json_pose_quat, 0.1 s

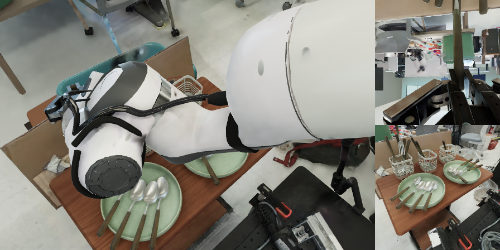R 718 164 304, 87 -17 -46, 19 98 0, 14. Camera 236 252 822, 42 -35 -84, -64 -77 0
{"arm": {"position": [0.718, 0.164, 0.304], "rotation": [0.519, 0.079, 0.850, -0.049], "gripper": 0.014}}

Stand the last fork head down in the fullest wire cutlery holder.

{"arm": {"position": [0.722, 0.166, 0.270], "rotation": [0.509, 0.085, 0.855, -0.049], "gripper": 0.000}}
